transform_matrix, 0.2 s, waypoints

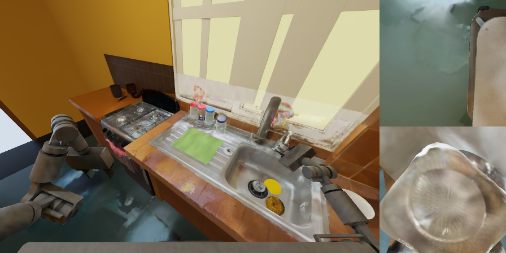R 623 -583 198, 87 -6 -49, -31 72 -62, 41. L 402 401 292, -2 -2 -100, -2 -100 2, 82. Base. Camera 71 1 809, 80 0 -60, 0 -100 0
right matrix: -0.390 -0.308 0.868 0.623 -0.691 0.720 -0.055 -0.583 -0.608 -0.622 -0.494 0.198; gripper: 0.041
left matrix: 1.000 -0.025 -0.015 0.402 -0.025 -0.999 -0.020 0.401 -0.015 0.020 -1.000 0.292; gripper: 0.082
base: 0.000 0.000 0.000

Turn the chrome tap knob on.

right matrix: -0.358 -0.257 0.898 0.622 -0.770 0.625 -0.128 -0.582 -0.528 -0.737 -0.422 0.195; gripper: 0.035
left matrix: 1.000 -0.023 -0.014 0.402 -0.023 -1.000 -0.020 0.401 -0.014 0.020 -1.000 0.292
base: 0.000 0.000 0.001
